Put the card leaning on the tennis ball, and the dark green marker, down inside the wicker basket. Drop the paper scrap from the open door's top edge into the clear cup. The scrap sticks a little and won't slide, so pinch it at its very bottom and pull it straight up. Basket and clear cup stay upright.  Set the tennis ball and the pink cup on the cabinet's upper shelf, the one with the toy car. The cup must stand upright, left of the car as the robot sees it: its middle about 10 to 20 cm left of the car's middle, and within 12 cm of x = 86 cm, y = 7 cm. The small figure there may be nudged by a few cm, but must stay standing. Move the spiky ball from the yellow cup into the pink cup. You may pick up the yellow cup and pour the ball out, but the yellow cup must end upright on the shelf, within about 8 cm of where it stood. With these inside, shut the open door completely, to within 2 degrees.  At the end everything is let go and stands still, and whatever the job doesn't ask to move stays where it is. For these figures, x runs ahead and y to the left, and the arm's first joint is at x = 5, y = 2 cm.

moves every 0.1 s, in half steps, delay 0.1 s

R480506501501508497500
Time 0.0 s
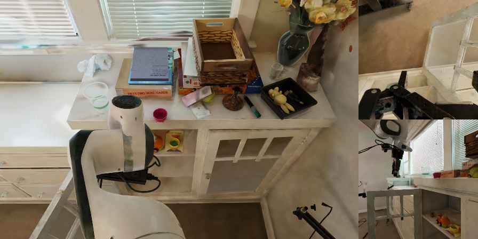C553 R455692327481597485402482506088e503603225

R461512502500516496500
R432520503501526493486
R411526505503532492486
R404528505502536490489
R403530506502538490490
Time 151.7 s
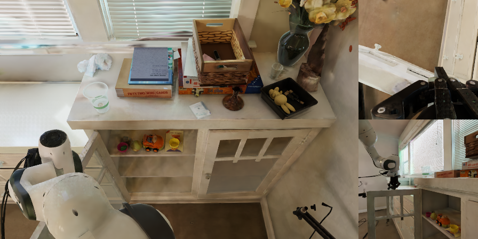C553 R386727339465594502487493599000e478614258

R609500472509522522500
R602502476510522520500
R604504479512522519500
R603504487513524521500
R597502492513524521500
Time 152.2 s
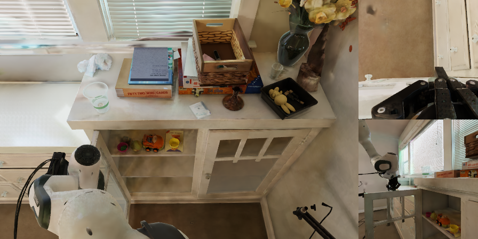C553 R403728336454588512505489599000e487608249

R599500502513524521500
R603500509514526520500
R597500514513524518500
R597500523515526517500
R598502531513526518500
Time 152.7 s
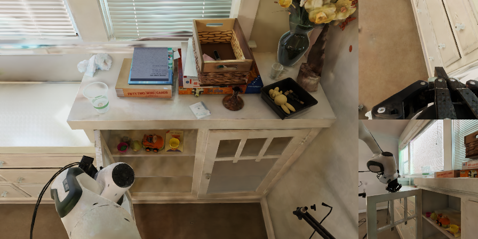C553 R419728337445579525524486596000e492606242

R592504532513524516500
R594506540512524514500
R594510545510524515500
R587512544510522515500
R586514551510522515500
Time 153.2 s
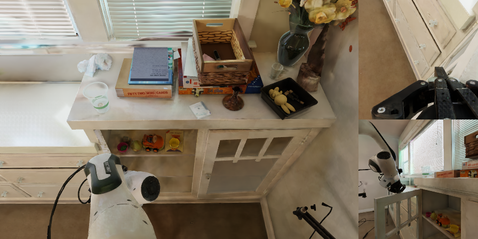C553 R433727344442572539541484590001e496605241

R586516555510522515500
R582518557507522514500
R579518568507522514500
R574520577509522513500
R567520580509522513500
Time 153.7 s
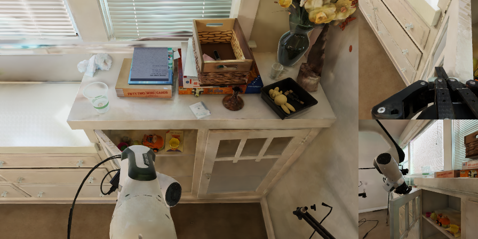C553 R448726353440562551556487582000e498605244

R564520591508522512500
R561522599508522512500
R548524588506518508500
R547524593508518507500
R544528597506520508500
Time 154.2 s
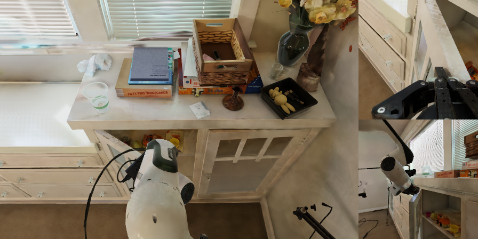C553 R458726366441554561567490574000e499607250

R542530606506520508500
R543532613506520508500
R539534614505518506500
R534536613504516504500
R526532588503510501500
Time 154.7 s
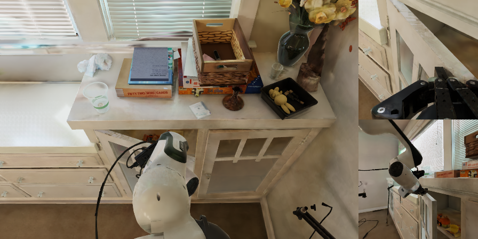C553 R463726381444548568575493566000e498610259

R518528576502508499500
R513522567502506499500
R511518566
R510518564
R512520555
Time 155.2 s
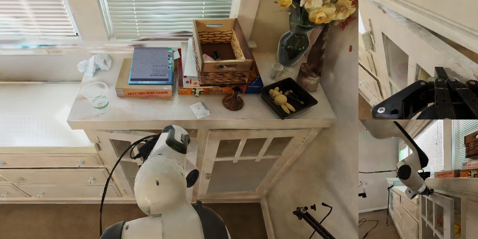C553 R465727390445546570576492565000e496614266

R511522548
R511522544
R512522541
R511522539
R511522539
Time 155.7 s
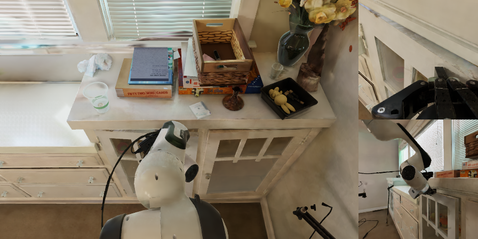C553 R465727395446545571576492564000e496616269

R511522539
R511522535
R511522530
R510522524
R510522520
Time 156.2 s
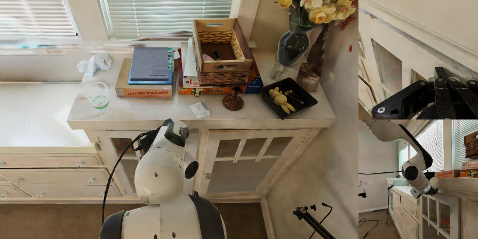C553 R465727398445545571576492564000e495617271

R512520519
R511520517
R511518517
R507516514
R504510509
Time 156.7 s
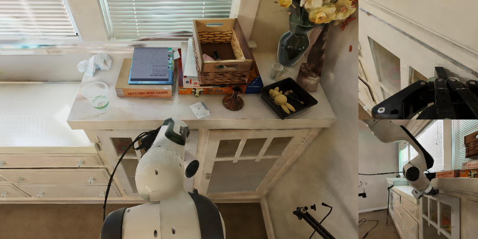C553 R466729399446546570577492564000e495618272

R499504503
hold
R498494501
R498494501
R498494501
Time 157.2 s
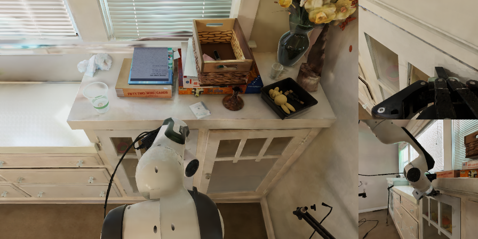C553 R466731400447547570577492564000e495619273

R498494501
R498490487
R498486474
R499478445500500500519
R500470415500500500519
R501468412501500502516
R501464403503500501540
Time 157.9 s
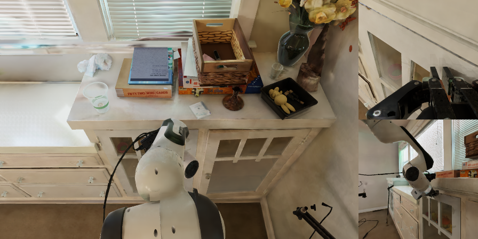C553 R466730395447548570577493564020e496617270

R502464405504500500540
R501466408504500500540
R499470413504500498534
R499474422504500498524
R497478436504500498515
